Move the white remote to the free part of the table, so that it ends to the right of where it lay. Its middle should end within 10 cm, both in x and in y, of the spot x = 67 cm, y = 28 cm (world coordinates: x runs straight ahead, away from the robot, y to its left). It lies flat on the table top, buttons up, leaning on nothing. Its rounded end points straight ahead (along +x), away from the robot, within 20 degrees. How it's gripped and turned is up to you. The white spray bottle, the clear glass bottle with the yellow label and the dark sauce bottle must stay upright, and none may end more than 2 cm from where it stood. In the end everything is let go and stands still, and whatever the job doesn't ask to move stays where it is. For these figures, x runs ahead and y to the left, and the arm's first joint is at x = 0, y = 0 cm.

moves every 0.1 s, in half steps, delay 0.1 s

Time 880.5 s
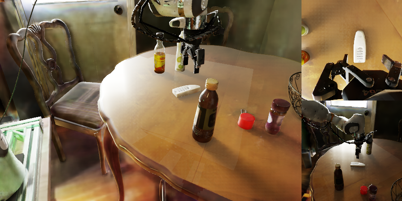C534 R543594448504600498534497406088e477487356

R483506494505496510500
R483508497505496510500
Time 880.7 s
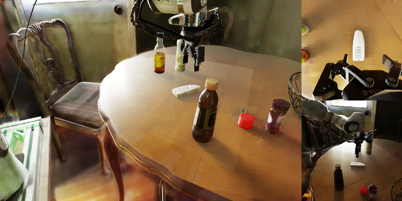C534 R542593447504600498534496406088e477485355

R487504501505496510500
R491500504505496508500
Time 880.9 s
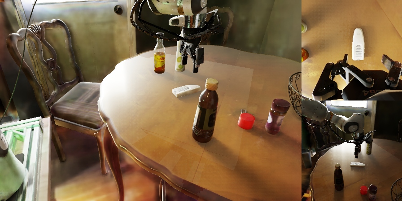C534 R542594446502600498534497406088e477485355

R494500506504496505500
R497502505
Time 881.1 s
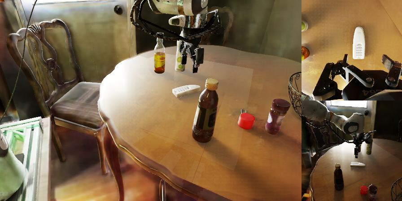C534 R541593446501600499535499406088e477485354

R500504504
R500504504
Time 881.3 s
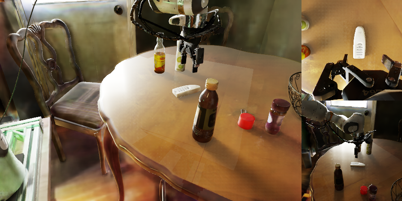C534 R541593446500600500536500407088e477485354

R502504504
R503502502
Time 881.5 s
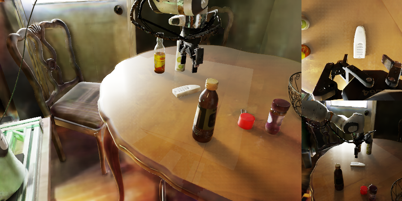C534 R540593446500600500536500407088e477485354

R505500503
R505500503
